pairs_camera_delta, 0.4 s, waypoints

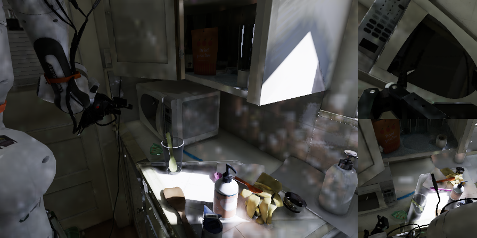R -241 -41 913, 67 20 71, -74 24 63, 88. Camera 511, -3 -93 -38

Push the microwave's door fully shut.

done
